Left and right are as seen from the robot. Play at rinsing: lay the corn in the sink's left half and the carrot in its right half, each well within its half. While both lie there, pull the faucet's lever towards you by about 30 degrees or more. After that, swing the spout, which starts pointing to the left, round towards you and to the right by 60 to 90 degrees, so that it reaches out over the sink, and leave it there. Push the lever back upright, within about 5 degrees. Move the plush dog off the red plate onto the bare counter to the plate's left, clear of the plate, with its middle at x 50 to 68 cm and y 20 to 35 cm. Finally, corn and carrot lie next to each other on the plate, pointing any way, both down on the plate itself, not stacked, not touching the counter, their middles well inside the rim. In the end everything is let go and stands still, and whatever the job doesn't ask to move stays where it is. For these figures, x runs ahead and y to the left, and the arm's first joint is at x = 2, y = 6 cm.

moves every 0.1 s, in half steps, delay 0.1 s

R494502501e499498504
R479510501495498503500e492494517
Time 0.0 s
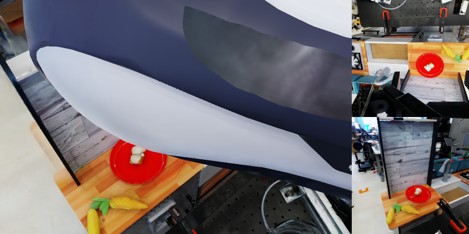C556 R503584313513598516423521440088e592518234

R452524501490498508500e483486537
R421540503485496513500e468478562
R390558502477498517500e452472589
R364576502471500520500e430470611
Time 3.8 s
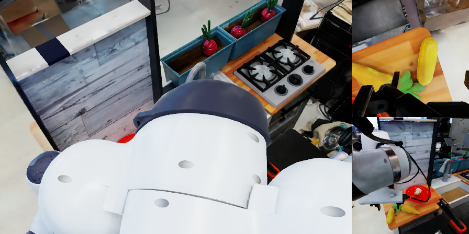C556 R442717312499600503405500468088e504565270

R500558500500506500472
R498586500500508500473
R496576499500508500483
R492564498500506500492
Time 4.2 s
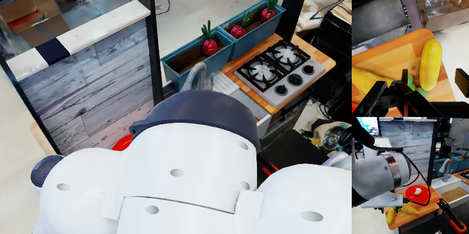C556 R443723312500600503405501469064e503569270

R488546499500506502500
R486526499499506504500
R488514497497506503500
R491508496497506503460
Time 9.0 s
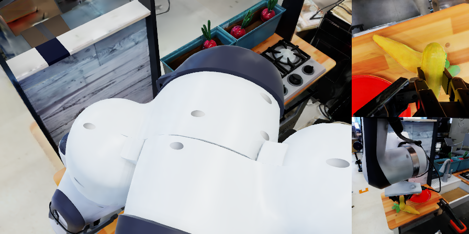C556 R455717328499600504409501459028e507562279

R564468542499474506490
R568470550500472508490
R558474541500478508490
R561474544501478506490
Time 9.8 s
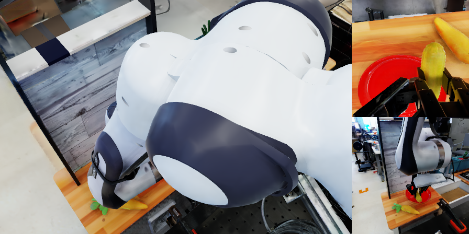C556 R473714343496600503418498442028e517556295

R562480548502476507490
R567480553502474507490
R556482542502478507490
R559482545502476507490
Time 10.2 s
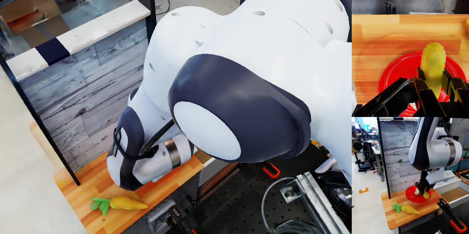C556 R482714351494600503424497435028e523555303

R560482548502476507490
R565482553502474507490
R555482544502478507490
R558482549502476507490
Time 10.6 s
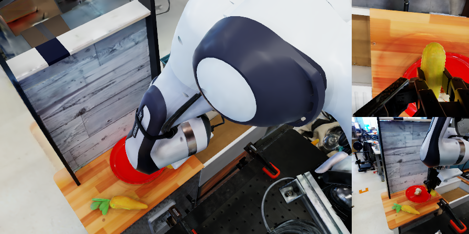C556 R492714359492600502431496428028e530554311

R560482550502476507490
R565482555502474507490
R555482546502478507490
R556482549502476507490
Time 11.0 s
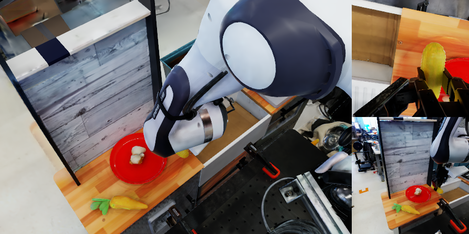C556 R501714367491600501438495422028e538554317

R556484551502476507490
R560484558502474507490
R550486549503478505490
R551494554503476505490
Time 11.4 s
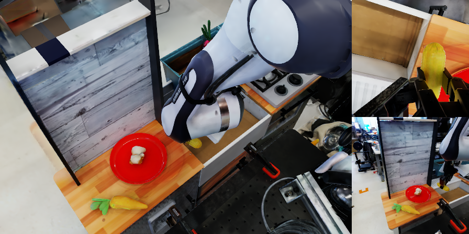C556 R510713375489599501446495416028e547554322

R551504554501474504490
R555512561501472506490
R543516552501478506490
R536540548501484506490
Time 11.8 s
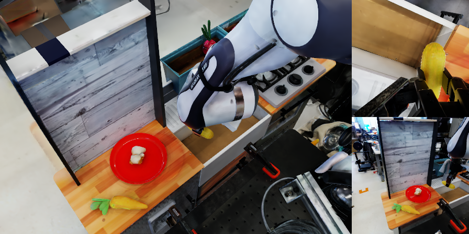C556 R519713382488599501455495411028e554555326

R527564540499488504490
R522582538499488504490
R511574531501490504490
R504582528501492504490
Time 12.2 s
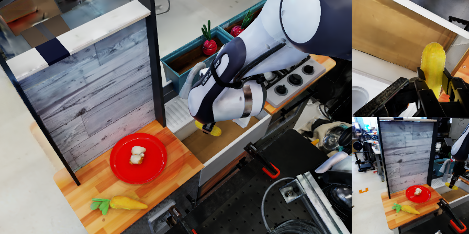C556 R526720387487599500459494409028e559561331

R496588524501494504490
R490596522503494503490
R491584520503496503490
R491584520505496503490
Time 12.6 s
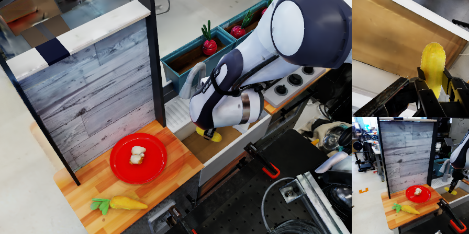C556 R527731387487599498460493409028e559571335

R490576522507496504490
R492570523507496504490
R492564523507494504490
R493554521505494503490
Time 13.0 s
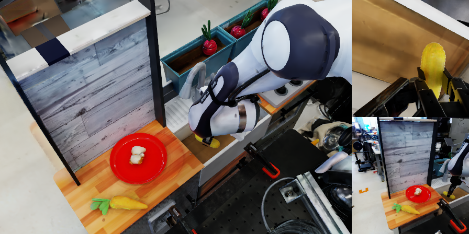C556 R526742387487599498460492409028e559581337

R493546521506496501490
R493536519506496501490
R496526517506496501490
R496524516506496501490
